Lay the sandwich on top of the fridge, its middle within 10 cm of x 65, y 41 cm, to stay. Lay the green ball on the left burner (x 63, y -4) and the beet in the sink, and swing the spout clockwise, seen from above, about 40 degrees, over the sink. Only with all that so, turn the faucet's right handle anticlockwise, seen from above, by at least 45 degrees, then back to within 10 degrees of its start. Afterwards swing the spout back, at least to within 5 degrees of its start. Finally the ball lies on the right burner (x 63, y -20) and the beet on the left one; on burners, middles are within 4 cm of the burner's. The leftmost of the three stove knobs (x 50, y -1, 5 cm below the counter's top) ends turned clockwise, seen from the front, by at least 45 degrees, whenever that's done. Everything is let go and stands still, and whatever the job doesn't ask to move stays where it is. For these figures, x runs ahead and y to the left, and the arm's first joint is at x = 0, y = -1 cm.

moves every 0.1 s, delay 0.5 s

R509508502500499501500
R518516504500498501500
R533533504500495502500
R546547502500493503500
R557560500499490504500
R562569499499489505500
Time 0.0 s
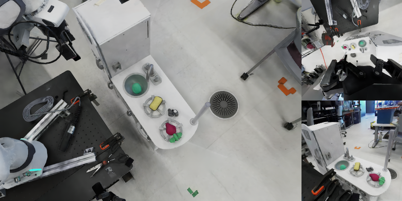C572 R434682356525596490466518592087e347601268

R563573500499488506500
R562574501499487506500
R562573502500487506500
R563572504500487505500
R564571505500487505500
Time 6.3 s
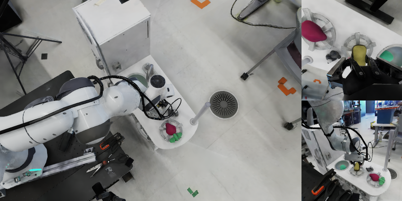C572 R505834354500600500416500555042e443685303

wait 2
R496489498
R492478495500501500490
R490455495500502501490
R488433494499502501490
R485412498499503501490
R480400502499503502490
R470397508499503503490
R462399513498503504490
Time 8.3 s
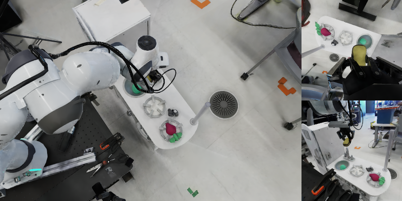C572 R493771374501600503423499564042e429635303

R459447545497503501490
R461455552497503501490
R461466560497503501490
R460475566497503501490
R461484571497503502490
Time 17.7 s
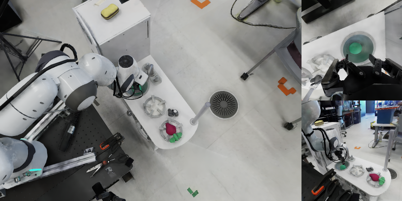C572 R476833386507599508476494597079e429679327

R499499498
R499499498
R499499498
R499499498
R499499498
R502510500499499499500
R505520502500497498500
R505535503500494497500
R506548504501492496500
R506550505501493496500
R506548505502494495500
R506538506502496495500
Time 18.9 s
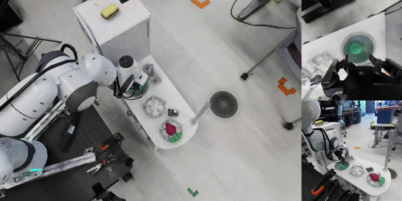C572 R475834385507599508475494597079e429681327

R506529506502497495500
R508519507502497495500
R509512507501498495500
R509508505501498496500
R508506505501498496500
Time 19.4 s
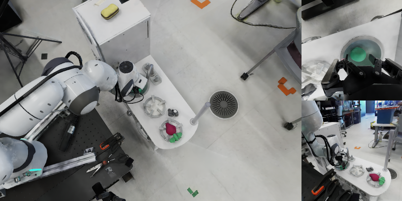C572 R473847384506600508469495595079e428691327

R508506504501498496460
R507506504501498496460
R506505504500498497460
R504504503500499498460
R502503502500500498460
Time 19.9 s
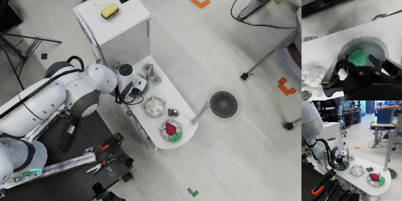C572 R473851384507599509468494595079e427697326

R501502500500501499460
R500501499500501500460
hold
hold
hold
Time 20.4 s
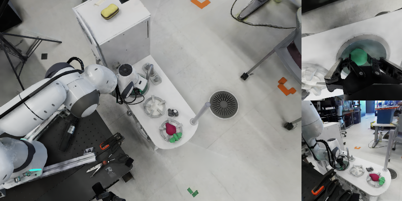C572 R475852386510599509465494594058e427698326

hold
hold
hold
hold
hold
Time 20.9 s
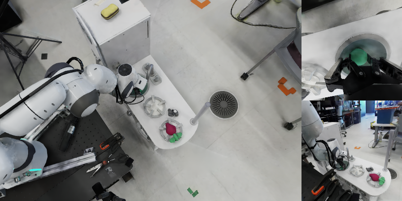C572 R475852386510599509466495594058e426699327

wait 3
R496490496
R492479494
R492461492
R491443491
R495433488
R498429485
R501434476
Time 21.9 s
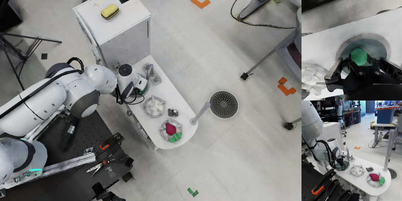C572 R476852386510599510466494594058e427696326

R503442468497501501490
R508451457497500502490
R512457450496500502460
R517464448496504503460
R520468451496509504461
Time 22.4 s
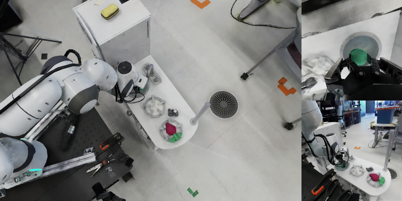C572 R477837384510599510467494594058e430684325

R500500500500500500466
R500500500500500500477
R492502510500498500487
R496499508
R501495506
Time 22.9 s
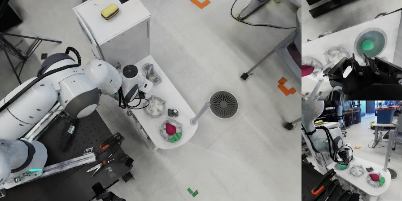C572 R486827367510599507473496596023e434672320

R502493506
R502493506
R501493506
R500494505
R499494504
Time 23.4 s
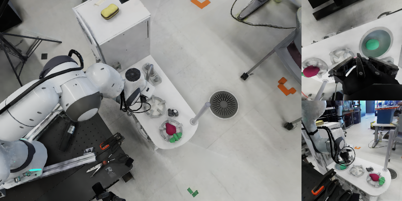C572 R486829366509599506473497596000e436672318

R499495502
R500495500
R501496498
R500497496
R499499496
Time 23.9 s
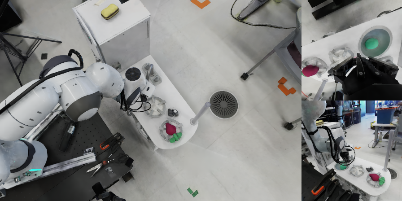C572 R486828367509599507474496596000e435672318

R497499497
R496500498
R497499499
R498499500
hold
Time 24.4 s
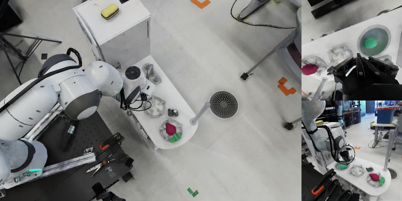C572 R487827368510599507473496596000e435672319

hold
hold
hold
hold
R495501511501499500540
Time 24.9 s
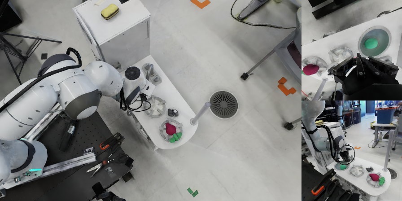C572 R486827367510599506473497596000e435671319

R490501522501498500540
R482504538502496499540
R477508550503495499540
R478513552503496499540
R482519548503498499540
R489523534502500500540
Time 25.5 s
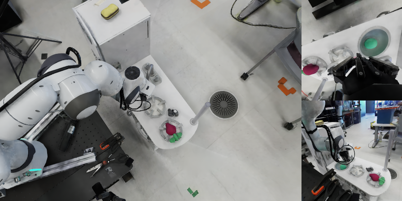C572 R485827368510599506472497596012e433671320

R494524522501502500532
R501521513501503500523
R504516508501503500513
R506512506
R506510505
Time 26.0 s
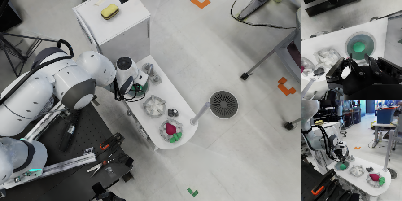C572 R475828384510599509465495593059e429673327

R506509505
R505509505
R505508504
R503507503
R502504502
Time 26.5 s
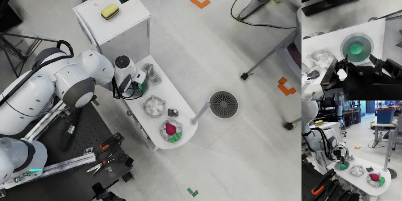C572 R474831386510599510465494593082e428677328

hold
hold
R499498500
R499498499
R499498499
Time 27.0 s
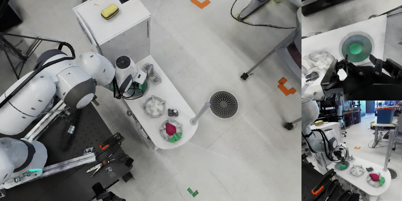C572 R475833387510599510467494594082e428679328

R499498499
R499498499
R499498499
R499498499
R499498499
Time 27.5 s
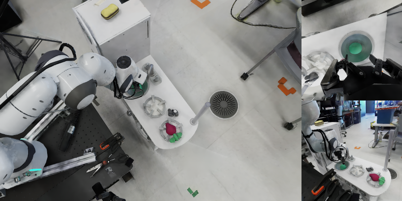C572 R476833387510599510468494594082e428680328

R499498499
R499498499
R499498499
R499498499
R499498499
R499498498
R499499498
R498499498
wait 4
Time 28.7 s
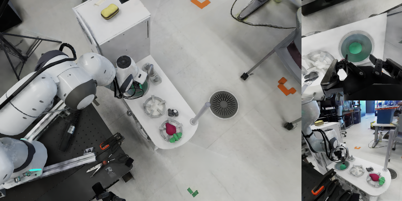C572 R476833387510599510467494594082e428680328

hold
hold
R504511502
R507522504
R507538504
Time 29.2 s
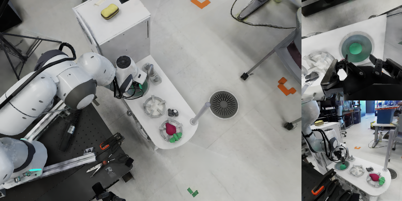C572 R475833387510599510467494594082e428681328

R508552506500499499500
R506555506
R505553507
R504544507
R503535507
R504524507
R505516508
R505511508
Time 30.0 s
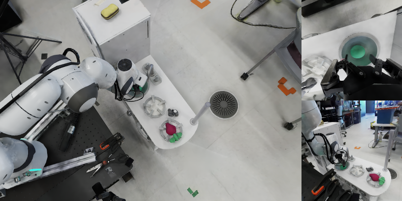C572 R475844385509599508468495595082e428689328

R505509508
R503508507501498499460
R502509506500498499460
R502508505500498499460
R503506505501499499460
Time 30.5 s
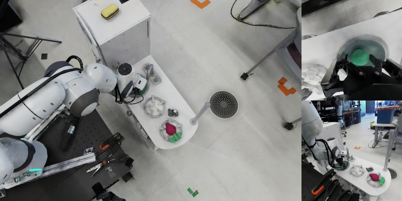C572 R475851385510599509468495595082e427697327

R503503504501500499460
R503501502500500499460
R501501501500500500460
R501501500500501500460
hold
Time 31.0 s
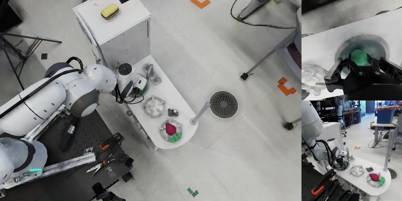C572 R475852387510599509466495594058e426699327

hold
R500501498
R499501498
R499501498
R499501498
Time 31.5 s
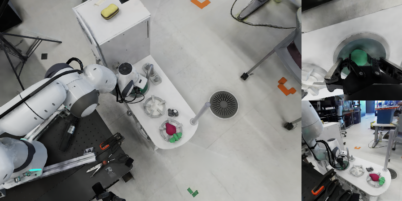C572 R476852387511599509466495594058e426700327

R499501498
R499501498
R499501498
R499501498
R499501498
R499501498
R495490495
R492479492
R490461490
R490443488
R494433482
R497430477
R500435466497502501490
R501442459497502502490
R507451447497502502490
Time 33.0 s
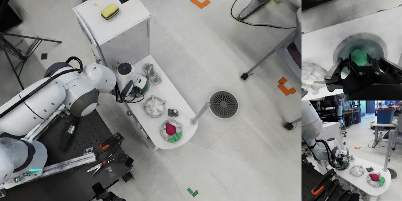C572 R475849388511599511465493594058e426695327

R512458439497501503490
R517465436497505503490
R521469438497509504490
R520475448497517505490
R519479457498524507490
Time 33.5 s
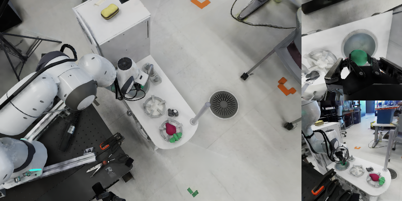C572 R480831381511599509467495594058e430678325

R519483465498530507490
R522486470499533507490
R523490475499532506490
R523494478499530506490
R518498484500525505490
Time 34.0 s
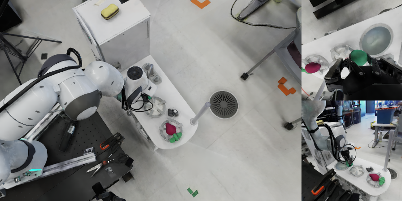C572 R491826363509600504480498598058e436671317

R514503490500521504490
R510510496500515503490
R508516500500510502490
R505519501500506501490
R504520501501505500490
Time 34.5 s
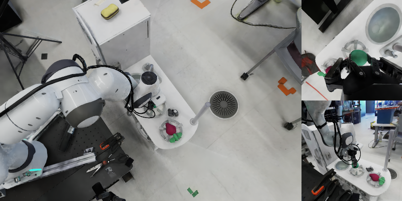C572 R501824353502600500515500599058e439671313

R501518499501504500490
R499514498501504500490
R500507498501504500490
R500502498501504500490
R501502499501504500529
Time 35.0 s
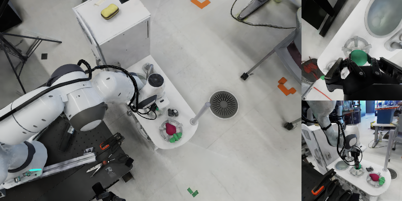C572 R504829352500600499524501597058e440676312

R501502499501504500529
R501502499501504500529
R500502498501504500521
R500499498501503500512
R501497499
